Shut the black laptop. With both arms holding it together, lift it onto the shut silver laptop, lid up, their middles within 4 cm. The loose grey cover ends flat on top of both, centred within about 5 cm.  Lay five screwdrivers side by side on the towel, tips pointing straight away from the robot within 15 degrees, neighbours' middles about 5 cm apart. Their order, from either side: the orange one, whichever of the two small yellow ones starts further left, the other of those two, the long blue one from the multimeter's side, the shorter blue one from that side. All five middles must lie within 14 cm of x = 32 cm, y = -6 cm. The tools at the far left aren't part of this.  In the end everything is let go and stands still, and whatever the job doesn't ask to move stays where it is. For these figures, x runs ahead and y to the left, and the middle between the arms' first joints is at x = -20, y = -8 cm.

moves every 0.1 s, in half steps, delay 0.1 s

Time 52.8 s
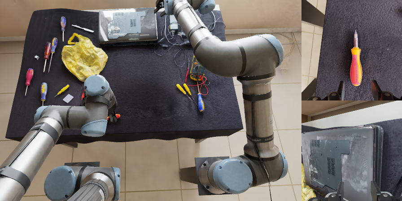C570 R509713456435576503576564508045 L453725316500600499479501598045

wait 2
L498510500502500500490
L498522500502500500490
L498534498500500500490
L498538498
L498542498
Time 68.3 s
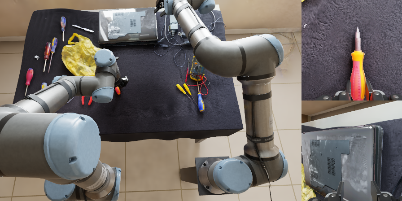C570 R509713456435576503576564508045 L455738351500600500591499541024

L500454502
L500450504
L500448504
L500448502
L500448502
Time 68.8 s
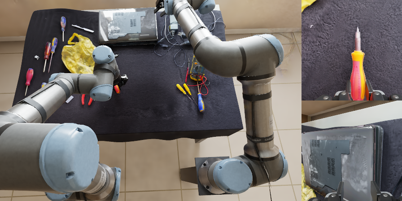C570 R509713456435576503576564508045 L455731350500600500591500541024

L500460502
L500472502
L500482502
L500490502
L500494502
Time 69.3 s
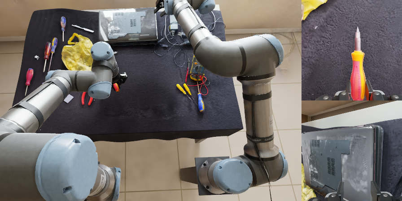C570 R509713456435576503576564508045 L455727350500600500591500541024

hold
hold
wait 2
L503502508500506500490
L509502527500524500490
L516502552498546500490
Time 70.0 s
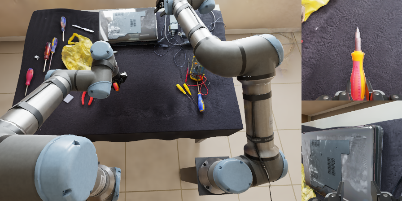C570 R509713456435576503576564508045 L455726351500600501591499541024

L523504573498564502490
L526506582498572502490
L526506572500566502490
L518506551500548500490
L512504532500530500490
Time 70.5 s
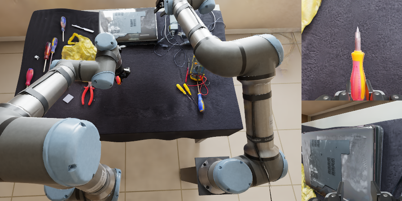C570 R509713456435576503576564508045 L458726361500600500599500513024

L506504515498516500490
L503504506498508500490
L502502502
hold
L502514500
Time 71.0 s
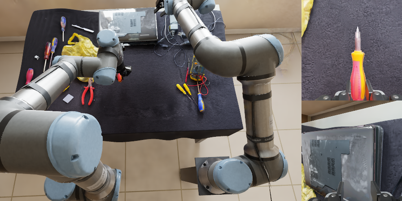C570 R509713456435576503576564508045 L459726364500600500600500503024

L500526498
L500536498
L500544498
L500550498
L500550498
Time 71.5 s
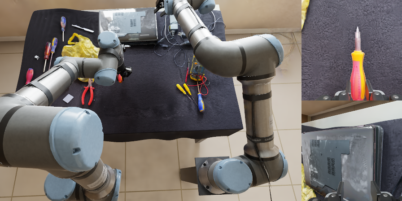C570 R509713456435576503576564508045 L459730364500600500600500502024

L500542498
L500536498
L498530496
L498524496
L498520496
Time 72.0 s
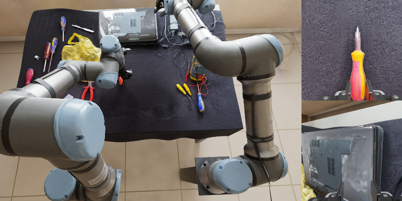C570 R509713456435576503576564508045 L459736364500600500600500502024

L498514498500498500514
L498510498500498500512
L500506498500498500512
L500504498500498500512
L498502498500498500507
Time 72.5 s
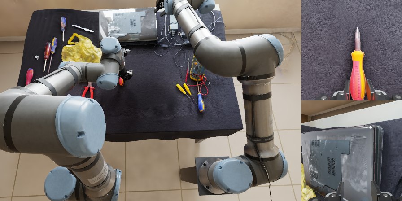C570 R509713456435576503576564508045 L459738364500600500600500502033

L498502498
L498490498
L500476498
L500464500
L500456500
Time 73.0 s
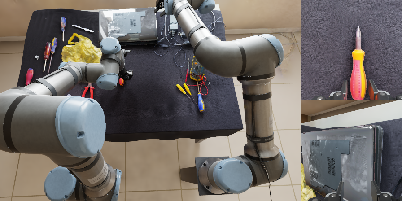C570 R509713456435576503576564508045 L459738363500600499600500503036

L500450504
L500448504
L500446504
L500446504
L500458504
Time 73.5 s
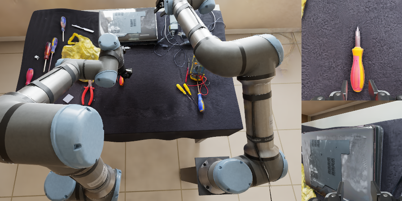C570 R509713456435576503576564508045 L459731363500600499600500503036

L500470502
L500480502
L500488502
L500492504
L502492504
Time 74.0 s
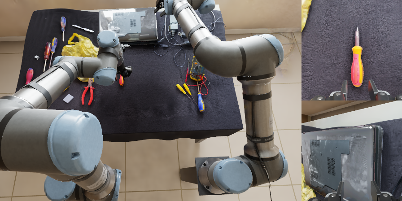C570 R509713456435576503576564508045 L459728363500600499600500503036

L502494504
L500496502
hold
hold
hold
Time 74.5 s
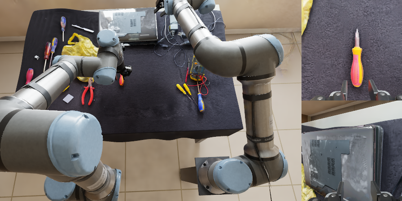C570 R509713456435576503576564508045 L459727364500600500600500503036

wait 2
L482494500500496500500
L432476500500484500500
L360450495500466500500
L287424480500448500500
L311434479500454500500
L276422457500444500500
L262416433500436500500
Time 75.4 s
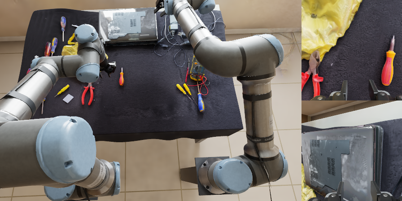C570 R509713456435576503576564508045 L438719363500600500598500520036

L310432439500448500500
L306432420500444500500
L327440415500448500500
L358450422498456500500
L400466442498468500500
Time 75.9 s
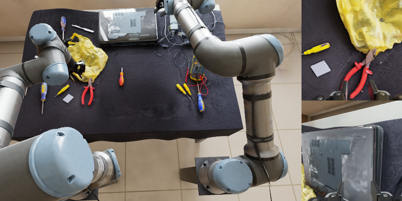C570 R509713456435576503576564508045 L408708353500600500589500547036

L440480461498480500500
L468490478500490500500
L485496488
L495498493
L498500496
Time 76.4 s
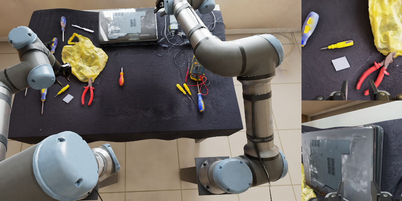C570 R509713456435576503576564508045 L398705348500600500583500556036

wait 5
R502500500
R506502499496504498500
R514502498492510497500
R525504497487518494500
R539506497481526492500
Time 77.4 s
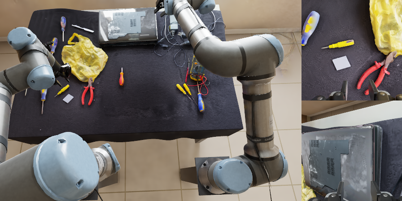C570 R509714456436577503577564506045 L398705347500600500583500556036

R549506496477534489500
R561510493471540488500
R571510493467548486500
R582512490463556486500
R590512487462562483500
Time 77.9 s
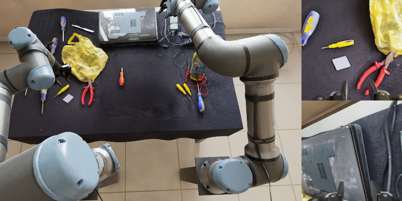C570 R518715455441581504579558481045 L398705347500600500583500556036

R599512484460570481500
R607514481458576481500
R614514477456580479500
R620512474456584479500
R625512469456588479500
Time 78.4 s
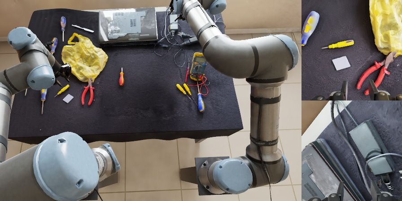C570 R531717453451587506571544445045 L398705347500600500583500556036

R629510465456592479500
R632510461458596477500
R632508458460598477500
R632508456462600477500
R633506452466600478500
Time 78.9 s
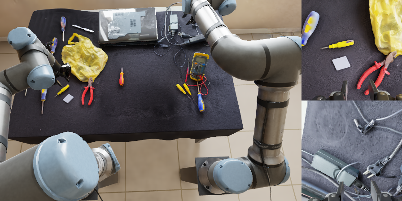C570 R550719448464593506539521411045 L398705347500600500583500556036

R631504449469598476500
R629502447471598476500
R628500445473596477500
R622500444477594477500
R617498446481590478500
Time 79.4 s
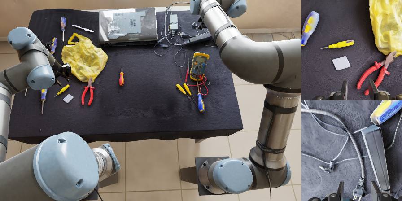C570 R569720440479598505491503400045 L398705347500600500583500556036

R611496445482586480500
R603496448486580480500
R597496449488574480500
R586494452490568483500
R578494457492562485500
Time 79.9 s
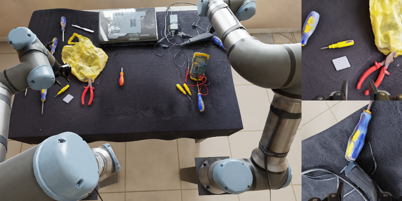C570 R586720433491600503450498414045 L398705347500600500583500556036

R567494462494554485500
R556496467495546487500
R546496473495536489500
R533496480497526494500
R522496487498516496500
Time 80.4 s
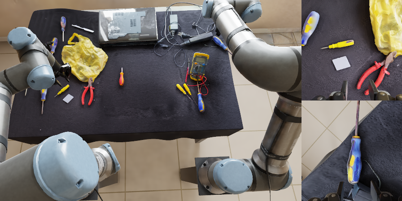C570 R595719427498600501428499430045 L398705347500600500583500556036

R513498492498510498500
R507498495
R504498497
hold
hold
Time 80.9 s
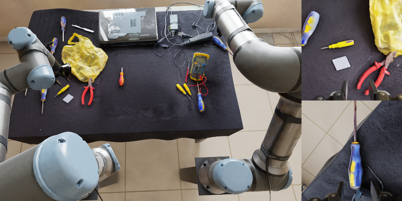C570 R597719426500600500425500434045 L398705347500600500583500556036

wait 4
R500512502
R500524500
R500536500
R500548500
R500554498
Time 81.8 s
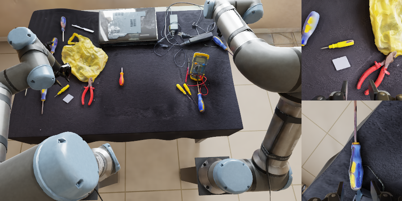C570 R597720426500600500424500435045 L398705347500600500583500556036

R500556498
R500556498
R500546498
R500546498
R500546498
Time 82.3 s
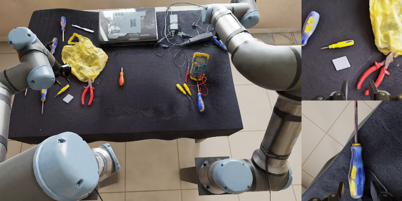C570 R597727426500600500424500435045 L398705347500600500583500556036

R500550500
R500548500
R500548500
R500546498
R498538498
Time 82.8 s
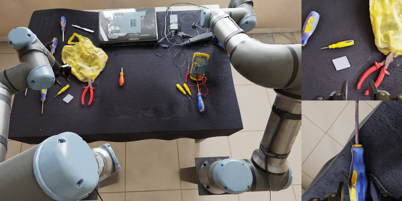C570 R597733426500600500424500435045 L398705347500600500583500556036

R498530498
R498522498500500500460
R498516500500500500460
R498512500500500500460
R500508500
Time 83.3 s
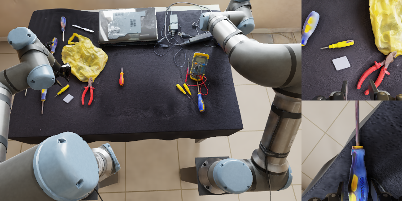C570 R597737426500600500424500435039 L398705347500600500583500556036

R500508500500500500467
R500508498500500500468
R498504498500500500468
R498500498498500500468
R500500500500500500490
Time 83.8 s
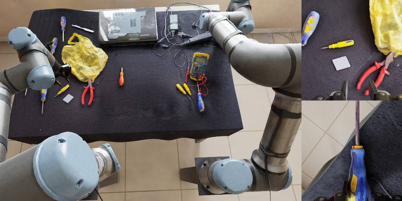C570 R598737426500600501424500435032 L398705347500600500583500556036

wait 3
R500498498
R502498498
R504494497
R505492495
R507488491
R507482491
R507476493
R507470493
R507466495
R504462497
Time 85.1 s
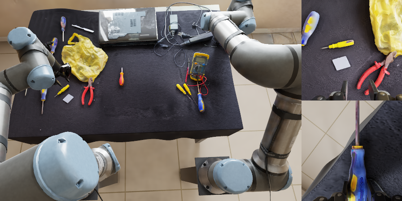C570 R598735425500600500424500435032 L398705347500600500583500556036

R502456498
R502452500
R502446502
R502446502
R502458502
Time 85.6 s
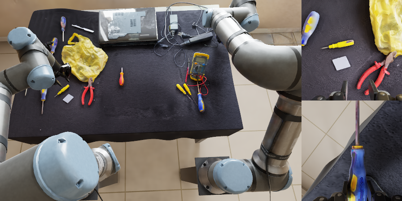C570 R599729424500600500424500435032 L398705347500600500583500556036

R500470502
R500480502
R500486502
R500490502
R500492502
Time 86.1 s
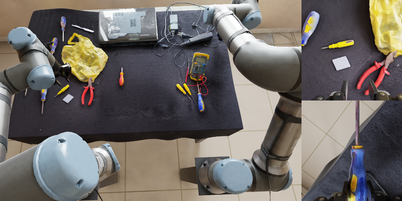C570 R599726424500600500424500435032 L398705347500600500583500556036

R500496502
hold
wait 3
R488496499498494500490
R457482493498480500490
R409462485498458500490
